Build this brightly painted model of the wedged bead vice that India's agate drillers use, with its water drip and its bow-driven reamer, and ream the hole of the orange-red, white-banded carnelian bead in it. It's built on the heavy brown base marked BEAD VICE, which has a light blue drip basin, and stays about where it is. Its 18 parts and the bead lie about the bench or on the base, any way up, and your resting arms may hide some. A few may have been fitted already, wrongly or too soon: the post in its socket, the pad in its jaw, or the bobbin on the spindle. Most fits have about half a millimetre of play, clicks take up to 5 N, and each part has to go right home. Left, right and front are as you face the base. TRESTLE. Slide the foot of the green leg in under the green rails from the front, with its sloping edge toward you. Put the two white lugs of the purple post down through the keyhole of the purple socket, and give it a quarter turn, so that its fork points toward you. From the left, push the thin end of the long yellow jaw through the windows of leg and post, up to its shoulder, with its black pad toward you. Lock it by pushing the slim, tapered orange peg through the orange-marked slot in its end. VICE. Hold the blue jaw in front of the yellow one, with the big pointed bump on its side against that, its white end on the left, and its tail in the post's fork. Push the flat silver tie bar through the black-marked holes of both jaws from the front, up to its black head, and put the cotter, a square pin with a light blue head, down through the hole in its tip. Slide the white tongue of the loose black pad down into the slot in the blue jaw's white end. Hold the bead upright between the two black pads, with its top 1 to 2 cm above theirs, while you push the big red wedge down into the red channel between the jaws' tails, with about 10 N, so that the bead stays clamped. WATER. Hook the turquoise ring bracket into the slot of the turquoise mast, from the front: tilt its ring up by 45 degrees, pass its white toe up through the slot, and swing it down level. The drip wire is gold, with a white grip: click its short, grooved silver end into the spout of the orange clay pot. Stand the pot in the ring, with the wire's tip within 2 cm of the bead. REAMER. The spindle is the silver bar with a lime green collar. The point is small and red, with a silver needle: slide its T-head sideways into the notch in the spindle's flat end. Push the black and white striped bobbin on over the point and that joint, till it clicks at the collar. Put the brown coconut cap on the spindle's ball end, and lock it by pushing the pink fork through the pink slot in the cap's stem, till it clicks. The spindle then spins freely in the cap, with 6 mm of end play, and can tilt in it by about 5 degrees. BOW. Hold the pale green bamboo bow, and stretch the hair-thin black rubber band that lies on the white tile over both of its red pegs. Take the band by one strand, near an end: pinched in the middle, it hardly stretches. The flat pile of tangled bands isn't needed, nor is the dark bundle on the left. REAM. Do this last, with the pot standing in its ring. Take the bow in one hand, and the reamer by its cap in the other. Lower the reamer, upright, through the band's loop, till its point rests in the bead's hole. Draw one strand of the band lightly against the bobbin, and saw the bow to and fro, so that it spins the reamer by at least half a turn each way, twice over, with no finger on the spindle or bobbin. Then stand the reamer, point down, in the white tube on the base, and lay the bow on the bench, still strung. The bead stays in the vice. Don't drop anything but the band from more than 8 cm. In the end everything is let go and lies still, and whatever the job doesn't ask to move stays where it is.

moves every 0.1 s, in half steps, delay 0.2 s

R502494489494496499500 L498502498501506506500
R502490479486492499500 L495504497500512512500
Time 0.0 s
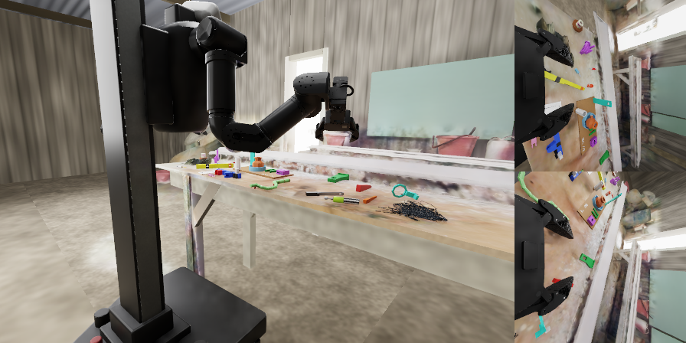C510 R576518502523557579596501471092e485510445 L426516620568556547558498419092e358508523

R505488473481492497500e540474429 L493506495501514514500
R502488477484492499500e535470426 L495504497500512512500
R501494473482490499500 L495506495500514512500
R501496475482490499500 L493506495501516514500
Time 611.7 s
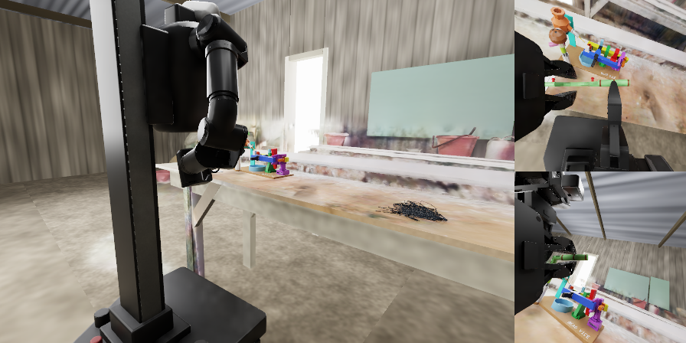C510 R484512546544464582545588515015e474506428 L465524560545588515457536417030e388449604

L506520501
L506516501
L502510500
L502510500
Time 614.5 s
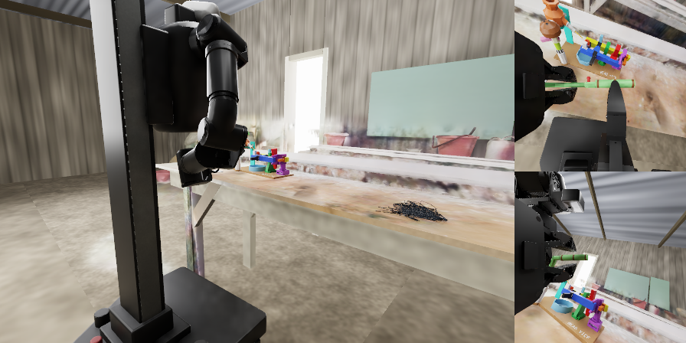C510 R483512547544464582545588515032e474506428 L468531561545588515457536417012e390453603

hold
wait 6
R500500500493486497500
R498500502485472495500
R502498498482466491500
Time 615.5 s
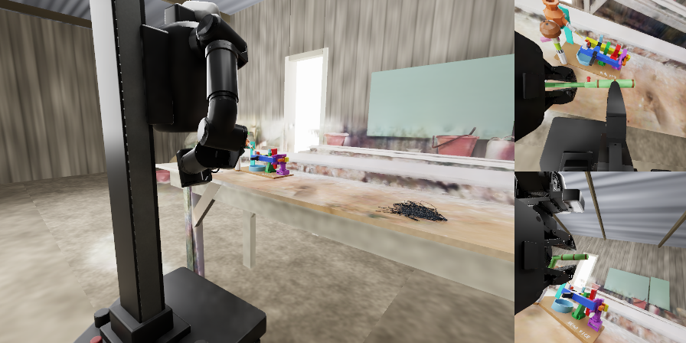C510 R483512547542465583544588515035e477505427 L468531561545588515457536417012e390453603

R500494498484466493500
R500496500485468495500
R500496500485466495500
R500494500482466493500
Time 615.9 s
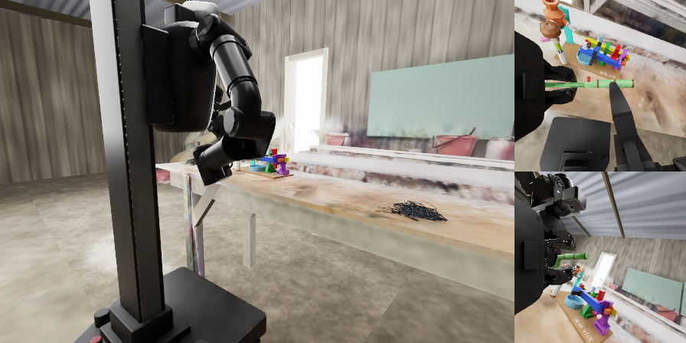C510 R483513547520475595545588515035e496497420 L468531561545588515457536417012e390453603

R502492500482468493500
R502492500484468493500
R504494501484466493500
R504492501484466493500
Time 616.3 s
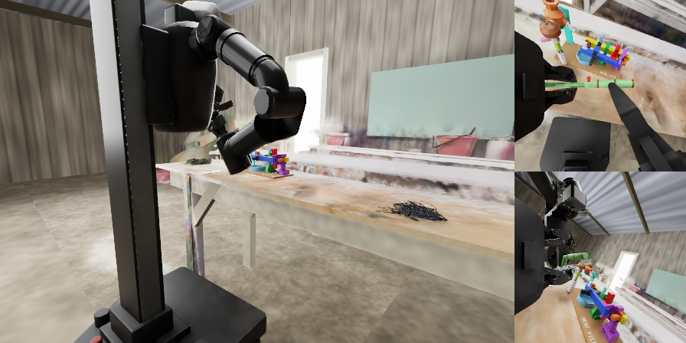C510 R481513547494487599544589514035e515484417 L468531561545588515457536417012e390453603

R505490503486468492500
R505490503486468492500
R507492503486468490500
R509490502486468490500
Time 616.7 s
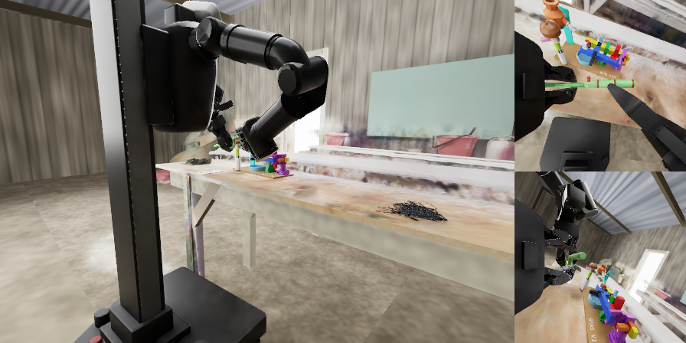C510 R481514547469501595544589514035e528469418 L468531561545588515457536417012e390453603

R507490505484468493500
R509490506486468490500
R511492506486468490500
R512492508486468490500
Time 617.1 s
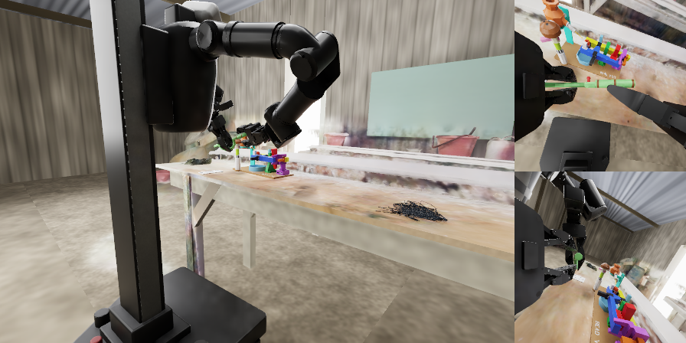C510 R480514546447514583544589513035e535460421 L468531561545588515457536417012e390453603

R510490510488468492500
R512492510486470492500
R512492510486470492500
R510492512486470492500
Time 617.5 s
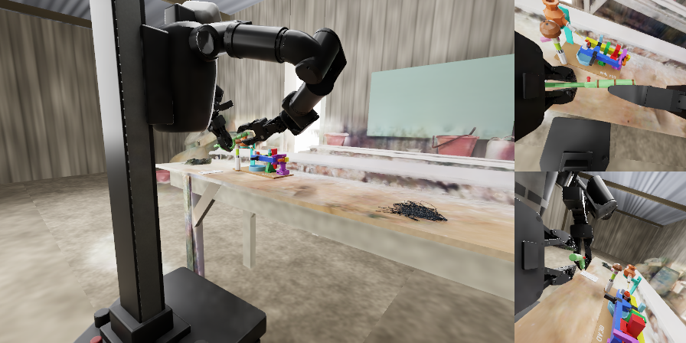C510 R479514545428526565544589513035e539460429 L468531561545588515457536417012e390453603

R508492513486470492500
R508494511486468492500
R508496509486468492500
R506496511493482495500
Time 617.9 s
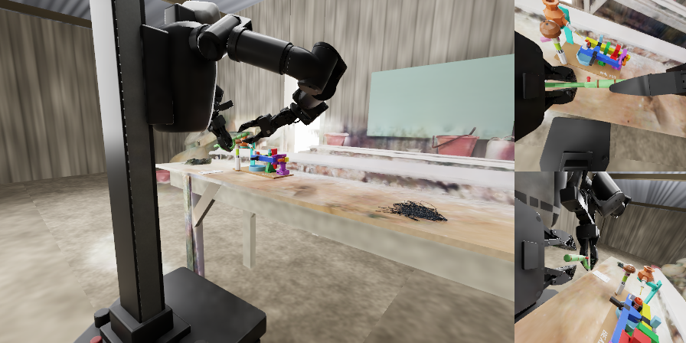C510 R480513545417536542545588513035e542465443 L468531561545588515457536417012e390453603

R504496511
hold
hold
hold
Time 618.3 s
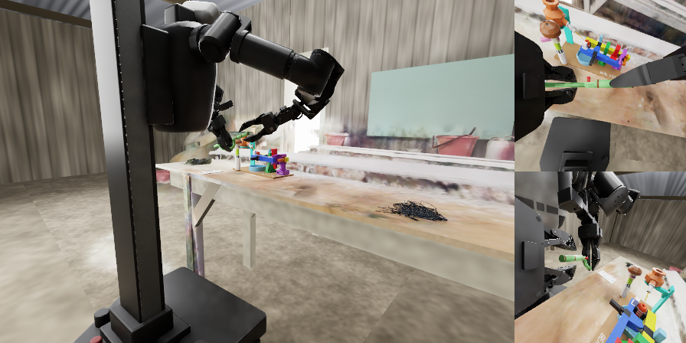C510 R481512546414540531546588514035e543466454 L468531561545588515457536417012e390453603

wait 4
R500500500500500500471
R500500500500500500471
R500500500500500500478
R500500500500500500491
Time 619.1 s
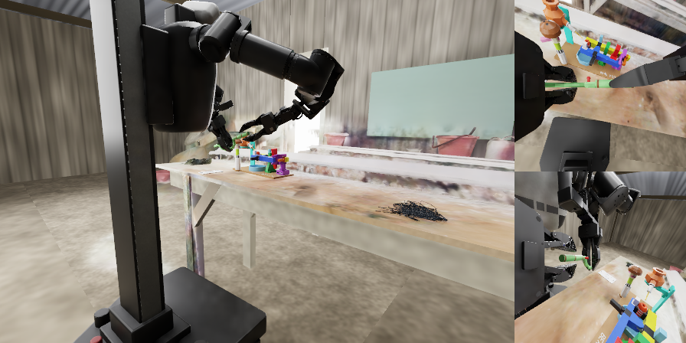C510 R481513546414540531546588514022e543466454 L468531561545588515457536417012e390453603

R500500500500500500491
R500500500500500500491
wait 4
L500500500500500500521
L500500500500500500521
L500500500500500500518
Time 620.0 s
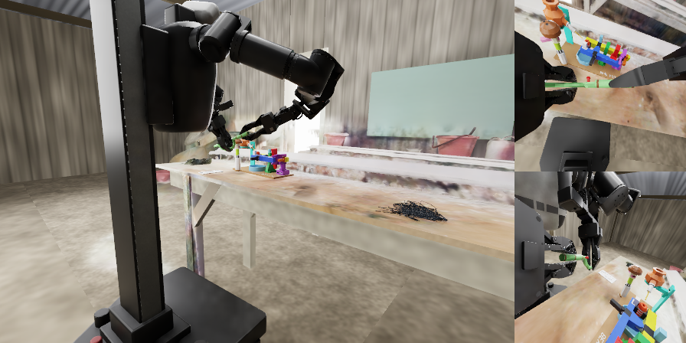C510 R481513546414540531546588514015e543466454 L468531561545588515457536417012e390453603

L500500500500500500507
hold
hold
hold
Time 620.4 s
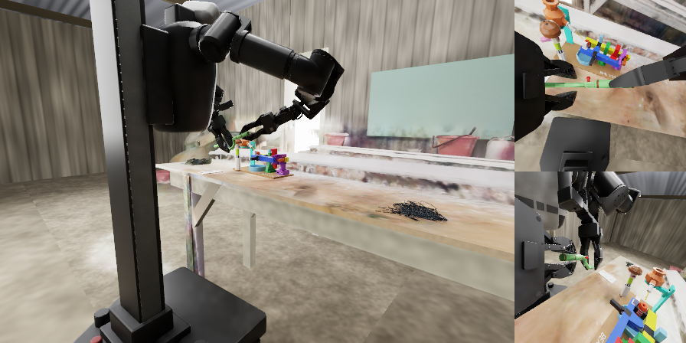C510 R481513546414540531546588514015e543466454 L468531561545588515457536417031e390453603

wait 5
L489482498
L480462493
L479450494
L480448493
L489468498
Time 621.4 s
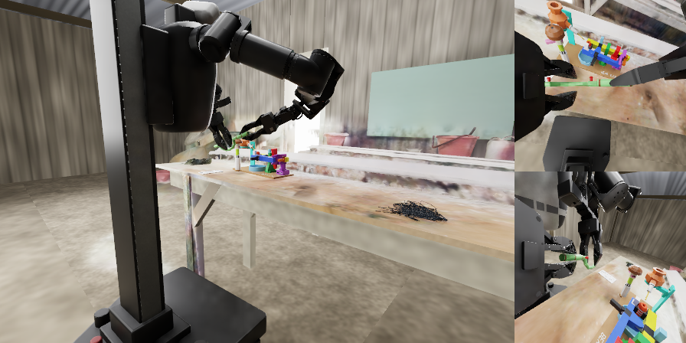C510 R481513546414540531546588514016e543466454 L465526560544588515457536417031e389450604

L500488502
hold
hold
L490466520503514504481
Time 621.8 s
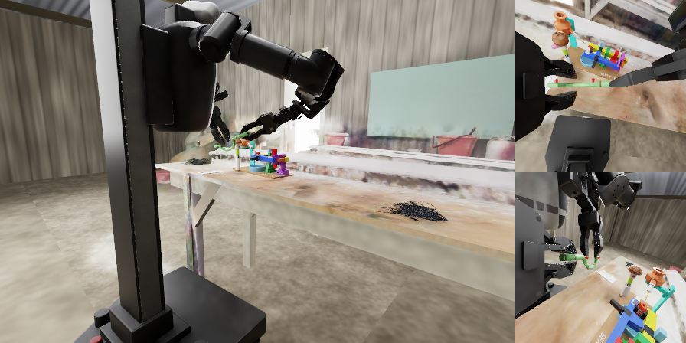C510 R481513546414540531546588514016e543466454 L463521560545588515457536417031e387446604

L479432541505528507481
L484426558509532504485
L484444556509534504495e430474497
L481460548507534507500e404456489
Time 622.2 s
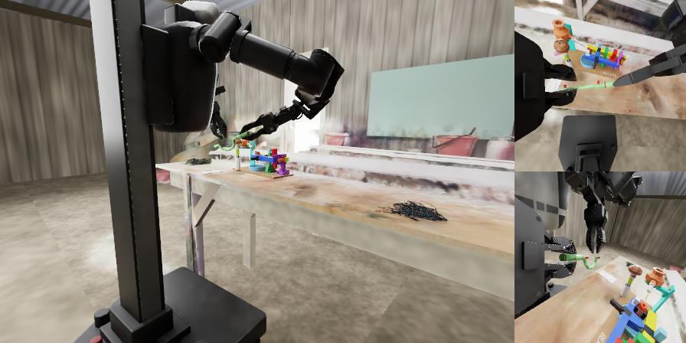C510 R481513546414540531546588514016e543466454 L459514564542590510444535425015e382441605

L471468550508540511500e380430478
L463472552509548515500e365430466
L451478554512554518500e362444457
L441488554514558522500e369466453
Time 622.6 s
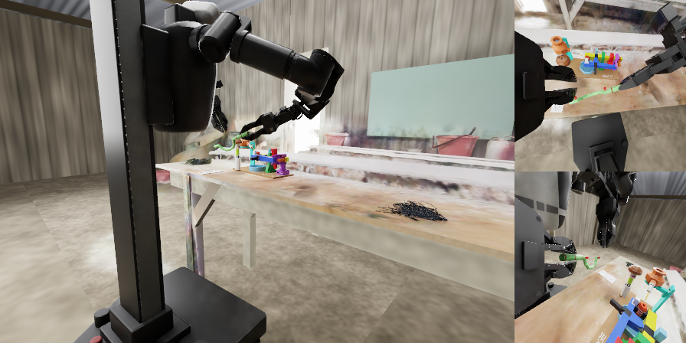C510 R481513546414540531546588514016e543466454 L459508572542590506431536437013e370436603

L433500555515560526500e386488454
L433514555515558526500e411506460
L442526558512548522500e440514473
L462532546507534517500
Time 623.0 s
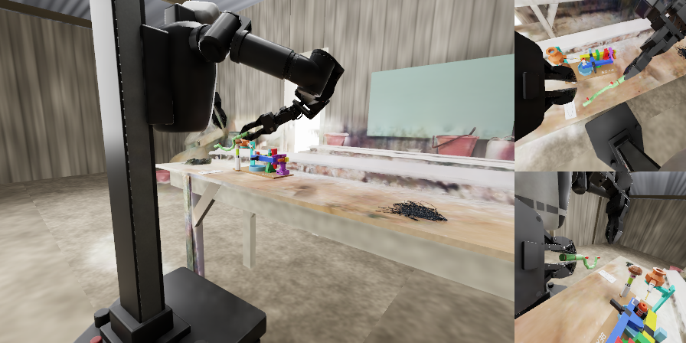C510 R481513546414540531546588514016e543466454 L455504579536593499412534465013e353430598

L480530534507532513500
L485536527506534511500
L484540525504534511500
L484548521505534513500
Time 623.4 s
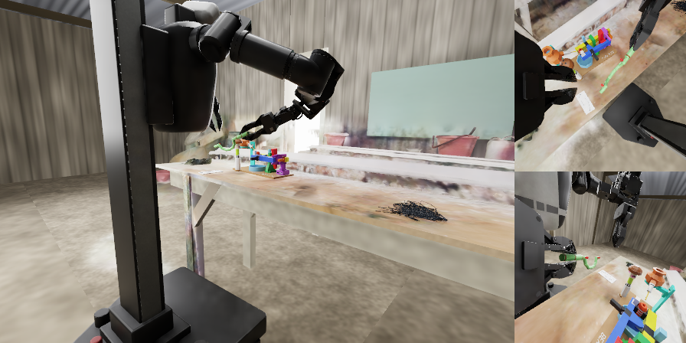C510 R481513546414540531546588514016e543466454 L448510588525597497403525495013e347432595

L486552521507534513500
L487560517504534511500
L488564514504534511500
L488572512505534513500
